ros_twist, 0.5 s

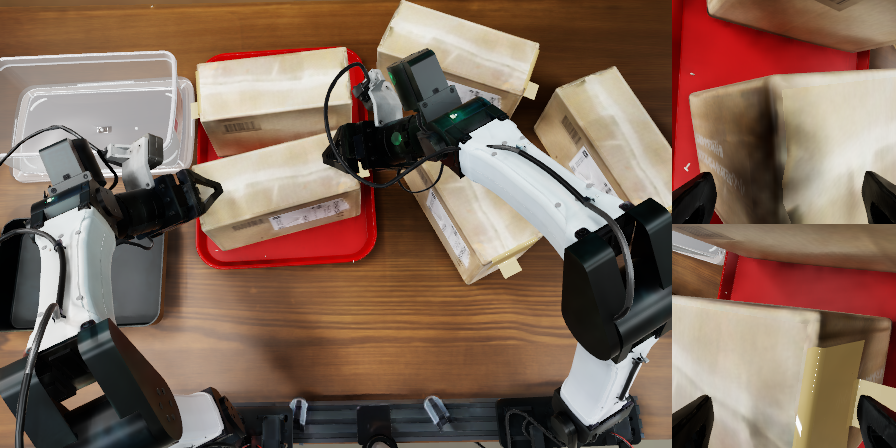R 387 54 144, 15 67 -72, 28 -73 -62, 72. L 332 276 142, 44 -53 -73, 8 -79 61, 72. Camera 34 67 920, 30 1 -95, -4 -100 -2

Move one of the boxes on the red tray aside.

right_twist: {linear: {x: -0.042, y: 0.065, z: 0.045}, angular: {x: 0.18, y: 0.03, z: 0.18}}
right_gripper: {position: 0.071}
left_twist: {linear: {x: 0.007, y: -0.056, z: 0.034}, angular: {x: -0.18, y: -0.07, z: -0.10}}
left_gripper: {position: 0.071}
